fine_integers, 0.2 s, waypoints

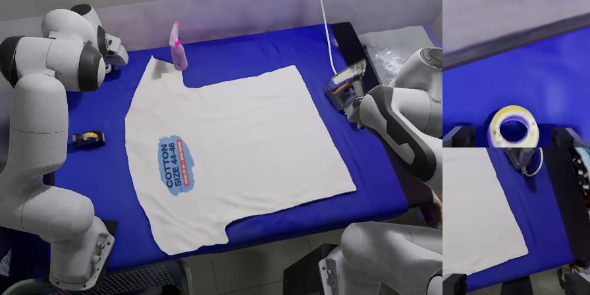R 330 -402 312, -1 0 -100, 2 -100 0, 78. L 650 507 20, -1 0 -100, 0 -100 0, 62. Camera -179 -12 1154, 43 3 -90, 11 -99 2
32950,-40215,31222,-31405,-340,181,7800,64992,50744,2012,31382,-52,-116,6184

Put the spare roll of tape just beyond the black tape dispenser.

32950,-40215,31221,-31405,-340,181,7800,65093,50755,1587,31359,-50,-99,6139
